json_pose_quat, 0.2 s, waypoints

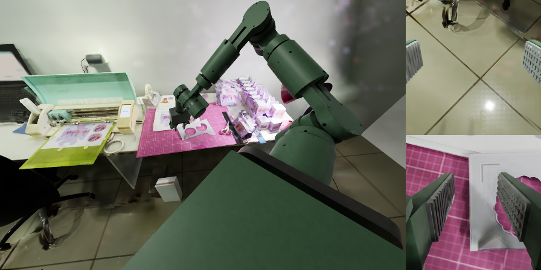R 594 -406 45, 42 -21 -88, -44 -90 0, 40. L 605 435 -214, 72 2 -69, 0 -100 -3, 85. Base. Head -49 46. Camera 92 -42 581, 47 -53 -70, -76 -65 -1
{"right": {"position": [0.594, -0.406, 0.045], "rotation": [0.056, 0.946, -0.217, 0.235], "gripper": 0.040}, "left": {"position": [0.605, 0.435, -0.214], "rotation": [0.014, -0.920, 0.004, -0.391], "gripper": 0.085}, "base": [0.000, 0.000, 0.000], "head": [-0.852, 0.797]}

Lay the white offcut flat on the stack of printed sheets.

{"right": {"position": [0.589, -0.407, 0.040], "gripper": 0.071}, "base": [0.000, 0.000, 0.001]}
